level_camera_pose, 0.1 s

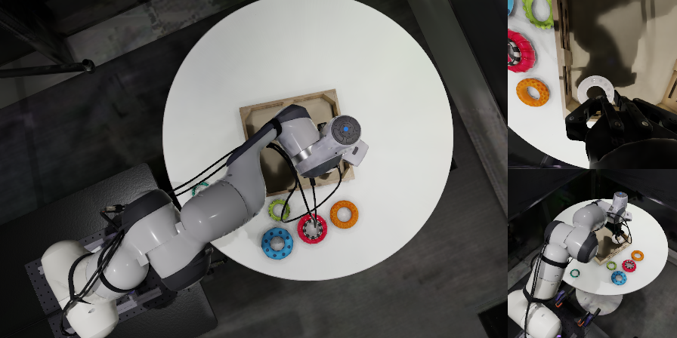R 212 1336 150, 0 100 -1, -25 1 97, 23. Camera 1387, 0 100 7, 100 0 0
R553834288500600499475501597023

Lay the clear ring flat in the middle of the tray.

R553834288499600499475500597000
